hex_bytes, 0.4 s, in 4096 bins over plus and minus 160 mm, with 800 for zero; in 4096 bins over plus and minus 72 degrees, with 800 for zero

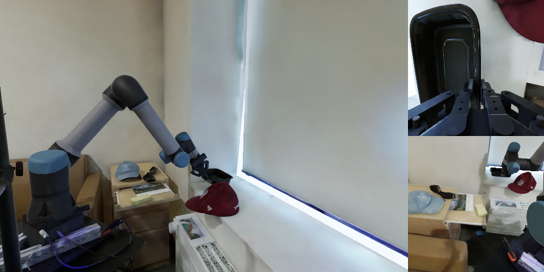R 12 398 1176, 46 86 24, -77 51 -38, 9. Camera 530, 0 13 99, 100 -2 0

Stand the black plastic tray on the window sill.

81678B9F9800800800FE9
